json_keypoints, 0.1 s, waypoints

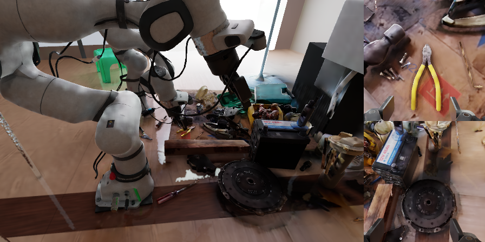R 350 -385 390, 50 -1 -86, 1 -100 2, 89. L 235 -24 55, 30 17 -94, 50 -87 0, 77. Camera 99 -827 642, 14 81 -56, 98 -17 0
{"right": {"points": [289.8, -383.9, 493.3, 349.7, -330.4, 388.8, 350.6, -439.5, 390.4]}, "left": {"points": [199.2, -44.3, 167.6, 259.5, -66.1, 55.2, 211.2, 18.1, 54.9]}}

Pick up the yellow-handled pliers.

{"left": {"points": [209.7, -45.1, 149.3, 265.6, -59.5, 36.5, 224.8, 11.4, 36.9]}}
